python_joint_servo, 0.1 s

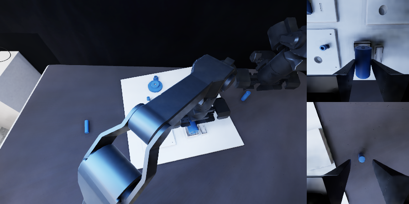R joints 0 125 108 -62 0 0, 469 -249 77, 20 0 -98, 0 -100 0, 43. L joints -40 128 111 -73 -1 -54, 334 -26 60, 2 1 -100, 24 -97 0, 28. Camera 118 70 538, 52 6 -85, 5 -100 -4
right.servo_j([-0.004, 2.176, 1.894, -1.090, -0.004, 0.005])
right.gripper.move(0.043)
left.servo_j([-0.699, 2.228, 1.934, -1.272, -0.019, -0.944])
left.gripper.move(0.028)

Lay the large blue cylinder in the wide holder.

right.servo_j([-0.009, 2.176, 1.893, -1.090, -0.003, -0.001])
right.gripper.move(0.044)
left.gripper.move(0.022)
